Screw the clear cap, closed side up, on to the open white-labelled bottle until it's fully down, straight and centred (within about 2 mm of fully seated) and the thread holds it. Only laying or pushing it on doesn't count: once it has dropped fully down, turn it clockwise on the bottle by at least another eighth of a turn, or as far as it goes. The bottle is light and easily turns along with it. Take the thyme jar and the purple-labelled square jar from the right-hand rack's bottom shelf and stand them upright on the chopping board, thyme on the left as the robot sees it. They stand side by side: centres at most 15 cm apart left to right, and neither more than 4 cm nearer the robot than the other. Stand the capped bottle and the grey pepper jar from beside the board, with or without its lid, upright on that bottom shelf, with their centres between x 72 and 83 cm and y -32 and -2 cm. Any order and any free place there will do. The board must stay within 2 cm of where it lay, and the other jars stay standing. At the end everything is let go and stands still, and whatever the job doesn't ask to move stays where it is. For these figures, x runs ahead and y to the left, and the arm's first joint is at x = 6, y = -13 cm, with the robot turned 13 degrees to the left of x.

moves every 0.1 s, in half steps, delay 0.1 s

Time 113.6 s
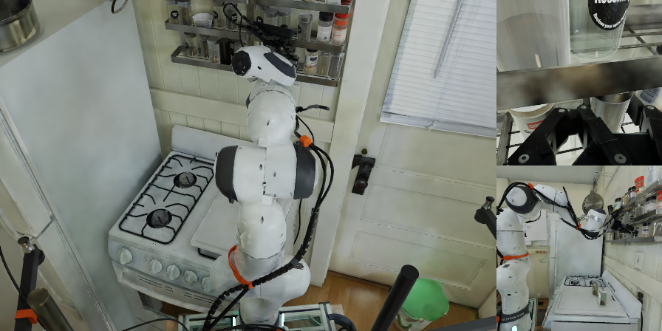C543 R529672567545535582587500452043e503652400

R500502494
R500502496
hold
hold
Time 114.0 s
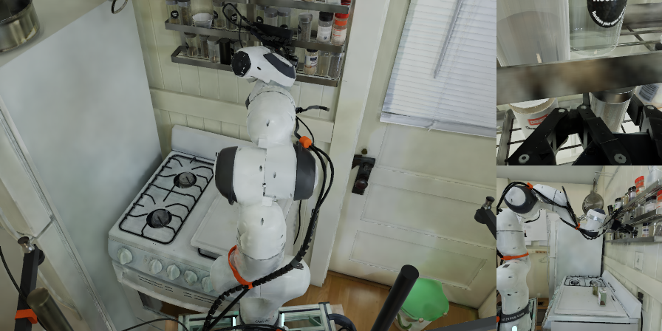C543 R528672566545535582588500452043e503652399

hold
hold
R503502501500500500514
R503502501500500500514
R503502501500500500514
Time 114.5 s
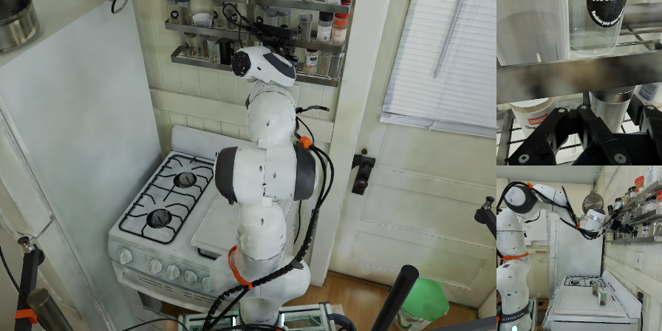C543 R528672566545535582588500452049e503652399

R501500502500500500509
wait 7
R490490485
R479482467
R469474445
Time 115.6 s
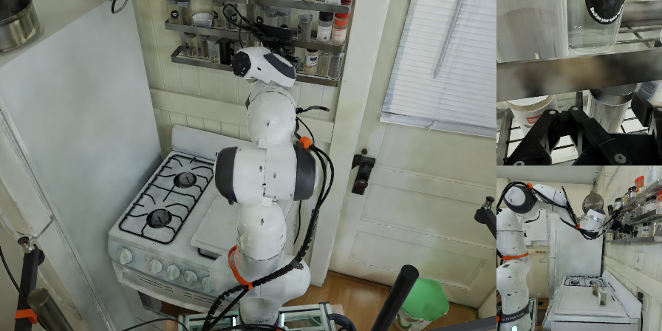C543 R528671566545535582588500452058e503652397

R464474426
R462478414
R463484411
R467490418
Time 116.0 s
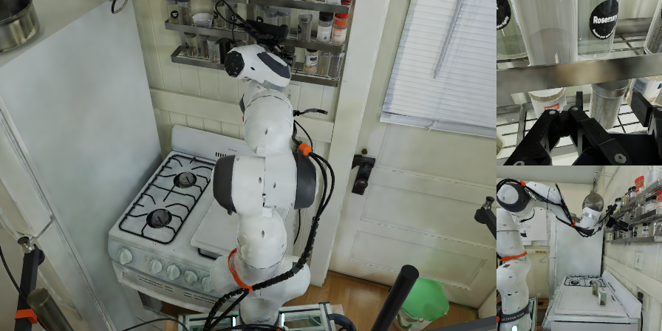C543 R522665557545533583588501452058e502651390

R480502439494502502500
R483506449494502502500
R486510456493502503500
R485510461493502503500
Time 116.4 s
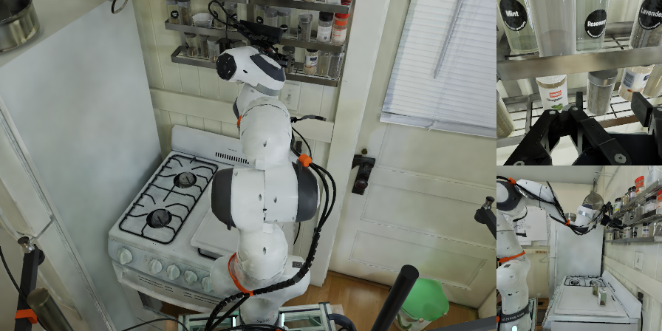C543 R519662550545532583588501452058e502651382

R484508463493502503500
R487506466492500501500
R488508468492500501500
R489508470492500501500
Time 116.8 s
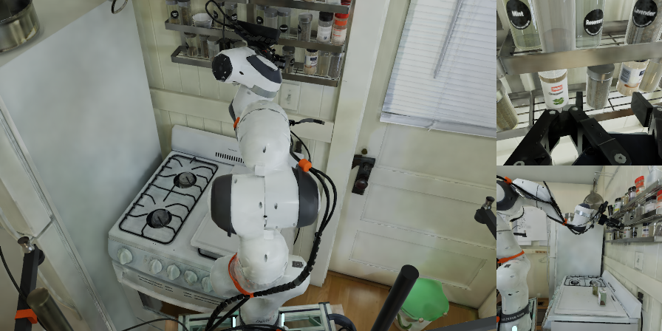C543 R517661547546532583587501451058e502652379

R490508472492500501500
R490508474492500501500
R494510479492500501500
R496512482492500501500
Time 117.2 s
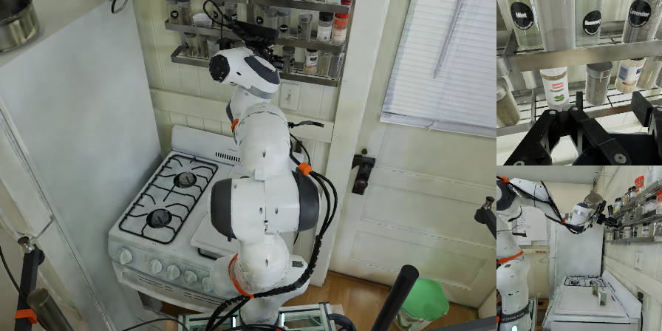C543 R516660544546532583587501451058e502652377

R497514486492498501500
R498514488492498501500
R498514490492498501500
R498514490494498500500
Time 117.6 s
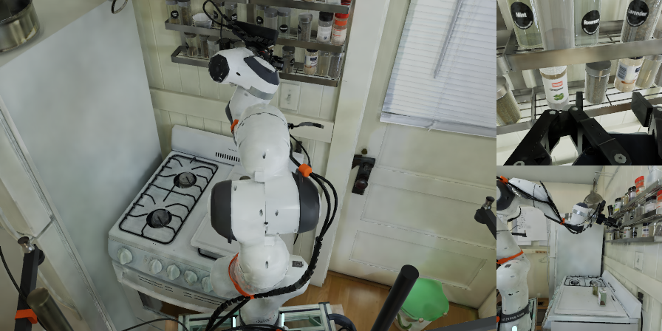C543 R516661544546533583587501451058e502652376

R499510492494500500500
R500508494
R500504496
hold
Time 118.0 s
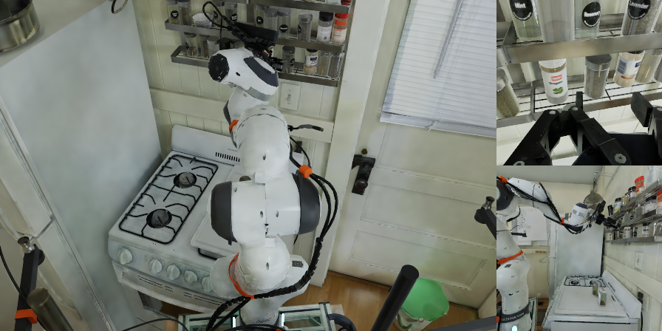C543 R515662543546535582587500451058e502652375

hold
hold
hold
hold
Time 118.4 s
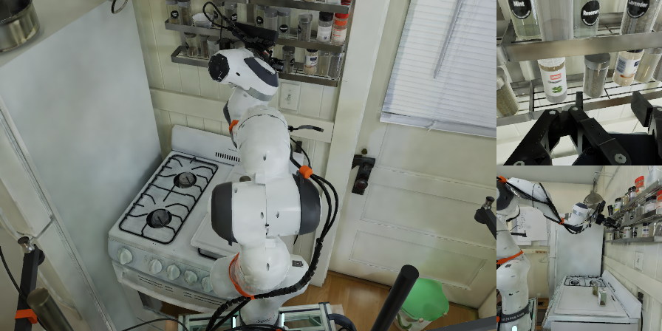C543 R516662542546535582587500451058e502652375

hold
hold
hold
hold
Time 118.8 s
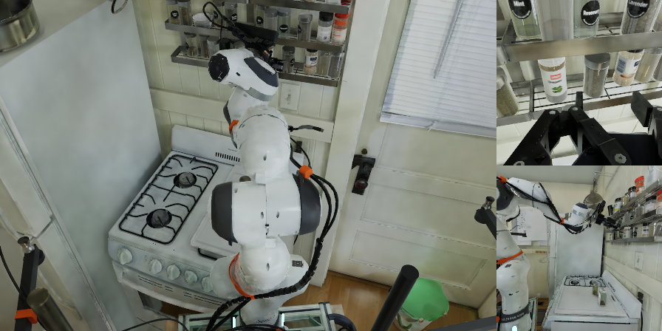C543 R516662542546535582587500451058e502652375

hold
hold
hold
hold
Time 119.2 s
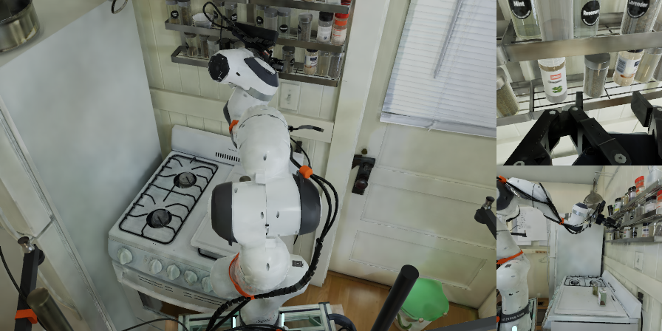C543 R516662542546535582587500451058e502652375

hold
hold
hold
hold
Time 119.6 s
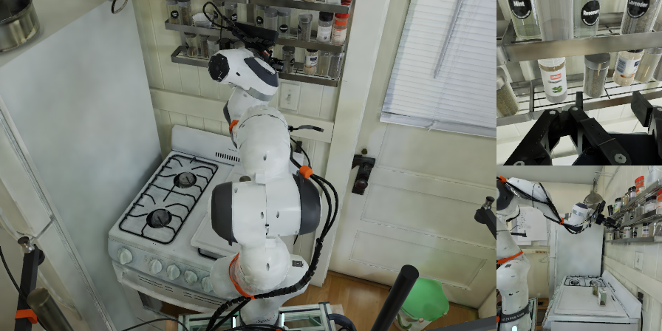C543 R516662542546535582587500451058e502652375

done
